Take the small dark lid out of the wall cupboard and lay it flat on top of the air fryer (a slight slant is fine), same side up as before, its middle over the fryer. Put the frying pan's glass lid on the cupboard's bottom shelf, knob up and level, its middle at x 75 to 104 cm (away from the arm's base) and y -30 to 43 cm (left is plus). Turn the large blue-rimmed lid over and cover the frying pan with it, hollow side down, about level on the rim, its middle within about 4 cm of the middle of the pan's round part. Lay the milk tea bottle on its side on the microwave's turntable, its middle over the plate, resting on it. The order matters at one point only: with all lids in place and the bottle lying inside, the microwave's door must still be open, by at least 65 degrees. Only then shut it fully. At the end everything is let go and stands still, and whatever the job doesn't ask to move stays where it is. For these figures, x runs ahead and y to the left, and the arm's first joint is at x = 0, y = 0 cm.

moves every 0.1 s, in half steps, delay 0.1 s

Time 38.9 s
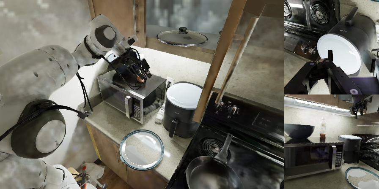C537 R504602411564576487442558557054e429563305

R453580485471514495500
R455580486471514495500
R455578486471512495500
R455578486472510496500
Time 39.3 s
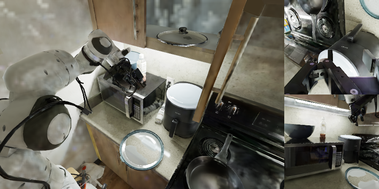C537 R499613408565571474448567553054e430564308

R455576486473508494500
R453576485475506495500
R453576485476504493500
R452576482476502493500
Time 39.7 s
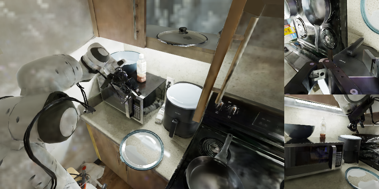C537 R492628403567564462453576545054e432565312

R452576482477500492500
R452576482480496491500
R452574482480496491500
R452574480483492490500
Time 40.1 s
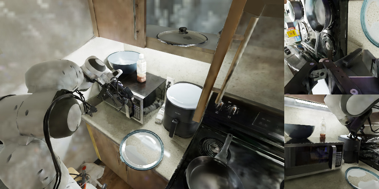C537 R487639400570558458455581538054e432565315

R452572480483490490500
R451572482484488491500
R452574484487486490500
R452576484489482491500
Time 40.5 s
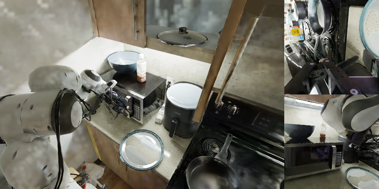C537 R480652394576549457459587527054e431566316

R452578487491480492500
R451578489492476493500
R451578489495474493500
R451578489495472493500
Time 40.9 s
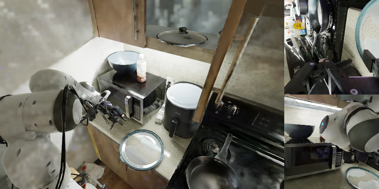C537 R474663390582544463461590520054e430566317

R451578489498470492500
R450580488498468492500
R450580488499466493500
R449580489498466495500
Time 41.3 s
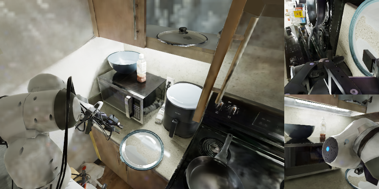C537 R469675386589538475464592513054e429566318

R447578488498466495500
R446578490498464495500
R446580490498464495500
R443582491498464495500
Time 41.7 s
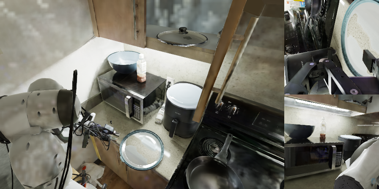C537 R462688381594533493467594504054e428568323

R443582491498466495500
R454562500499476497500
R456556501501480498500
R460546505501482498500
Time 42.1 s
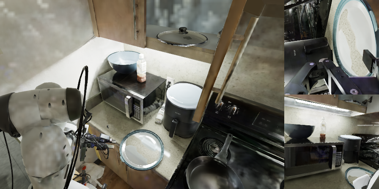C537 R458697378595531505469595500054e429570328

R460542505500484496500
R464534507500486496500
R468528507500488496500
R472524509500490496500
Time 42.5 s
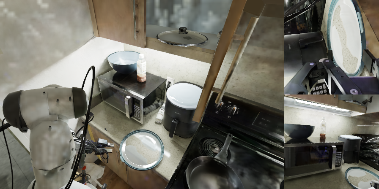C537 R454703376594530514470595497054e429574335

R475520511500492496500
R475518511500494496500
R477516512500494496500
R478516511500494496500
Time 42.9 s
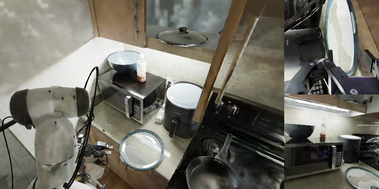C537 R453706375594529518471596495054e429576338

R480514512500494496500
R481510513
R485506514
R486502517
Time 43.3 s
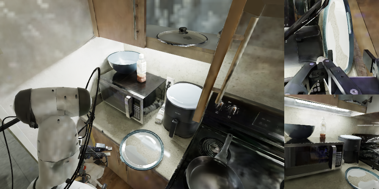C537 R452708374594528520472596494054e429577340

R487498518
R487498518
R487498518
R486500517
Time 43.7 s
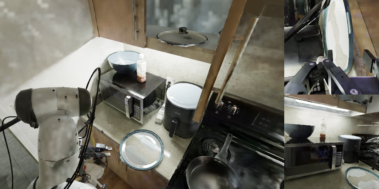C537 R451708375594527521473596494054e429578341

R488502514
R493504508
R496502503
hold
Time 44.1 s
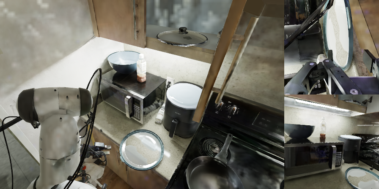C537 R450708377594527520473596495054e429579343

hold
R504498497
R504498497
R502498497
R502498497
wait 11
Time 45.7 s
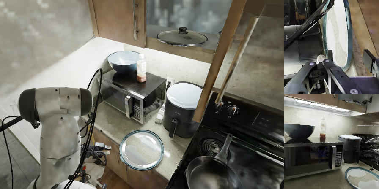C537 R450708376594527520474596495054e429579343

hold
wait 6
R515524506
R530542512
R532548513
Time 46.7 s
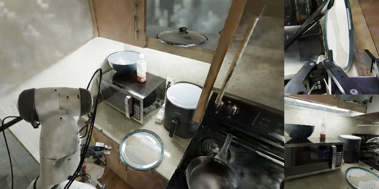C537 R452708376594526519474596495054e429579343

R540550515
R537548516
R536544518
R531538518
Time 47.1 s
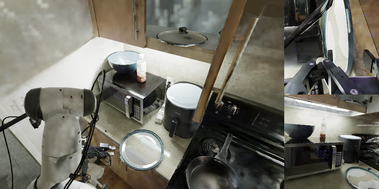C537 R458712378595526519475597494054e431581346

R528536516
R517530514
R515528513
R513528514
